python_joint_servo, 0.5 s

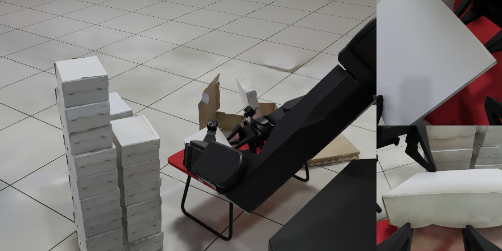R joints -32 17 61 -58 -29 23 -9, 472 30 83, 44 85 -28, 89 -47 -1, 49. L joints 32 -32 -51 66 31 -37 -14, 469 122 82, 35 -71 -61, -90 -43 -1, 100. Camera -272 1057 871, 58 -65 -49, -75 -66 -1
right.servo_j([-0.557, 0.289, 1.070, -1.006, -0.506, 0.397, -0.163])
right.gripper.move(0.049)
left.servo_j([0.556, -0.555, -0.898, 1.144, 0.545, -0.649, -0.240])
left.gripper.move(0.100)

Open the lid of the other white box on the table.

right.servo_j([-0.579, 0.293, 1.066, -1.034, -0.528, 0.414, -0.099])
right.gripper.move(0.043)
left.servo_j([0.562, -0.546, -0.910, 1.099, 0.504, -0.709, -0.126])
